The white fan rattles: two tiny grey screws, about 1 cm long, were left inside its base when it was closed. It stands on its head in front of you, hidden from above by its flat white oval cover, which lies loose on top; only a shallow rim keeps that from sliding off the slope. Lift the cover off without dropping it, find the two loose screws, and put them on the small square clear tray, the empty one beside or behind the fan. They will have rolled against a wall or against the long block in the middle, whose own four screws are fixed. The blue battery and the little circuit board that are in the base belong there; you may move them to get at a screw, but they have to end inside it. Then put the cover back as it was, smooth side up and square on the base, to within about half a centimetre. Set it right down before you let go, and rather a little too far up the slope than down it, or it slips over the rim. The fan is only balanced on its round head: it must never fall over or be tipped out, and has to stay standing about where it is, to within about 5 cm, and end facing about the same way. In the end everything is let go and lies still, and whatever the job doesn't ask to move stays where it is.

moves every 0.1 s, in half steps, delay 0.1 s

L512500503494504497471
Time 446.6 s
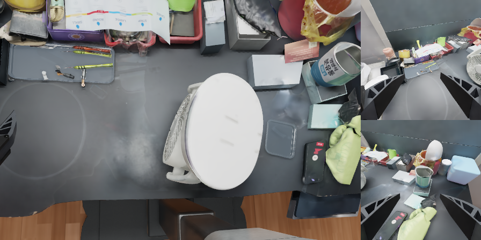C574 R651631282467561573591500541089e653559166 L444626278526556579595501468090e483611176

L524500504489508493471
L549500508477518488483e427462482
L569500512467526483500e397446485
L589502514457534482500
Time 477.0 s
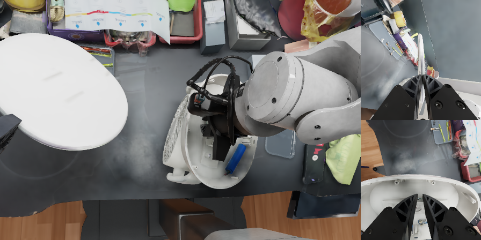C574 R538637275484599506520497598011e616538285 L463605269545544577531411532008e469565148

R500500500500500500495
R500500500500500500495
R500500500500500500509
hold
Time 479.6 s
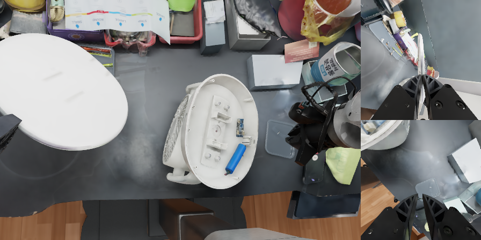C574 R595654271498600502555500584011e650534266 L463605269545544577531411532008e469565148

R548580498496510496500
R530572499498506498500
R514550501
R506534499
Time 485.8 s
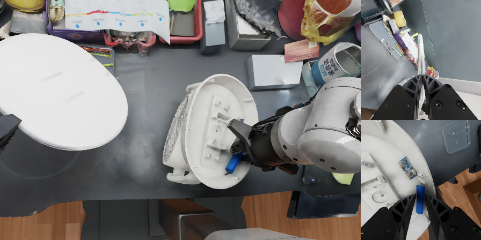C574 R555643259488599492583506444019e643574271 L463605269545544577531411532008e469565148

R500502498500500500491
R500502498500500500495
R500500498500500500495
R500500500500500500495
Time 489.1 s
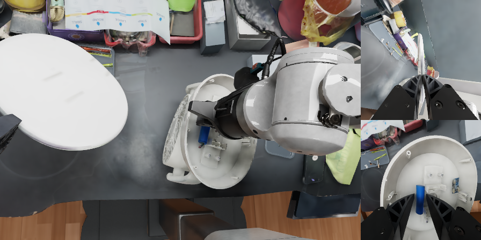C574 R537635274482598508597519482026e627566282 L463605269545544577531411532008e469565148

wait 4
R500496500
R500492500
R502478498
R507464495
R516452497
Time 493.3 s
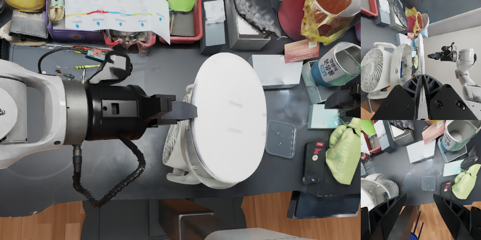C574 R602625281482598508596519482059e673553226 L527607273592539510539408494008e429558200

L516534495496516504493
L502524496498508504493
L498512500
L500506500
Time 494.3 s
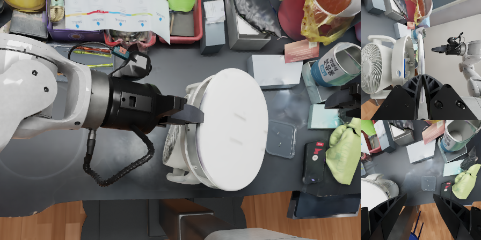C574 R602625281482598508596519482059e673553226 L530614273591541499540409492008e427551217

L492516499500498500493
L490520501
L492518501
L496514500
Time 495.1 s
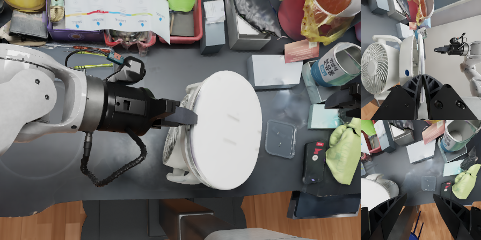C574 R602625281482598508596519482059e673553226 L528618273592540500540409492008e428551218

L500504500
L498504500
L498504500
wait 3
L498502500500500500514
L500500500500500500511
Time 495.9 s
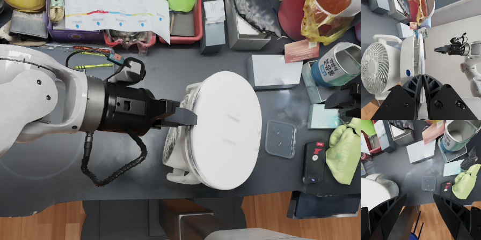C574 R602625281482598508596519482059e673553226 L528619273591541500540409492010e428551219

L502496500500500498508
L504492498
L500496500
L496498502
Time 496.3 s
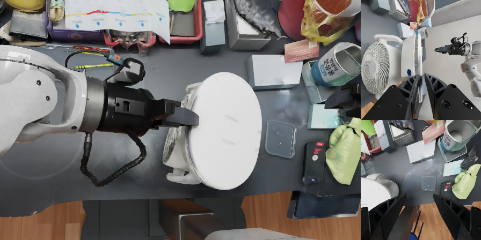C574 R602625281482598508596519482059e673553226 L528619273592540500540409492018e428551219

L492500501
L490500503
L490504503
L490506503
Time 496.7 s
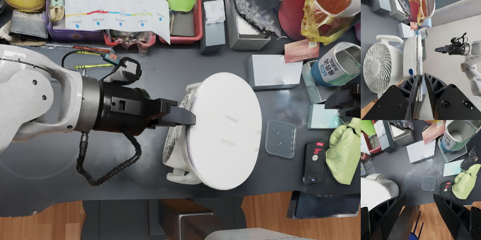C574 R602625281482598508596519482059e673553226 L526619273592540500540409492018e428551218

L486504503
L480500502
L461492505500496502508
L451476510500492500508
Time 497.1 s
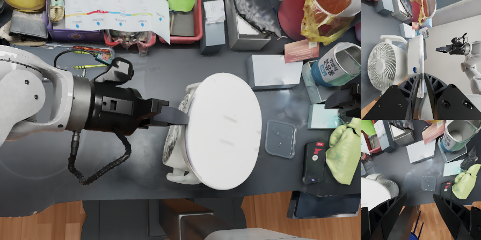C574 R602625281482598508596519482059e673553226 L523620273591540499540409493020e428552215

L434466514502482500539
L425460511504474498535
L437462508504474496521e523534398
L451470506502480498500
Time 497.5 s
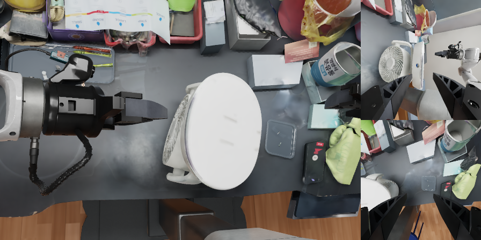C574 R602625281482598508596519482059e673553226 L510614274591541510541409497058e429559198

L476486498500492500500
L494498495
hold
hold
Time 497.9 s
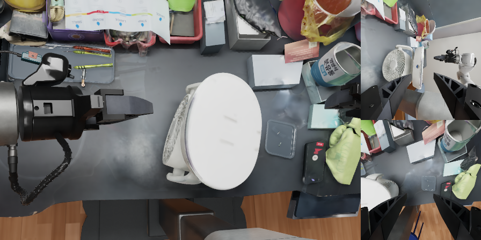C574 R602625281482598508596519482059e673553226 L506612275590541516541409499060e431559191

hold
hold
hold
hold
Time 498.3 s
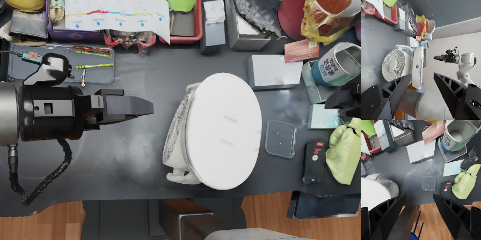C574 R602625281482598508596519482059e673553226 L506612275590540516541409499060e431559191

hold
hold
hold
hold
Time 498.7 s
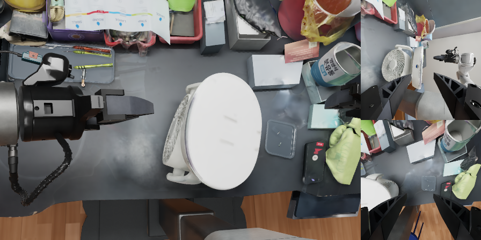C574 R602625281482598508596519482059e673553226 L506612274590540516541409499060e431559191

hold
hold
hold
hold
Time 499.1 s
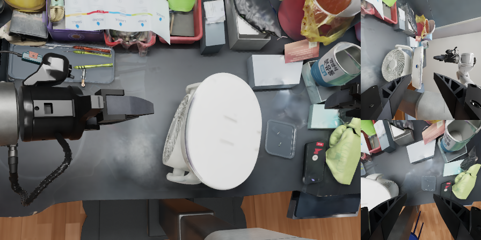C574 R602625281482598508596519482059e673553226 L506612274590540516541409499060e431559191

done
